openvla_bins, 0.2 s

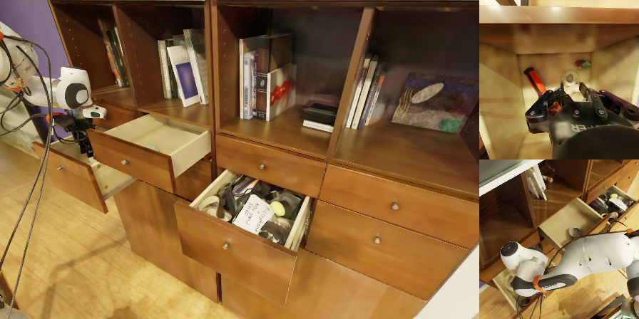R -649 -28 991, -16 87 46, -86 -36 37, 44. Camera 320, 2 -85 -53

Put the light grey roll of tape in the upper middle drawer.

128 133 131 128 128 128 127
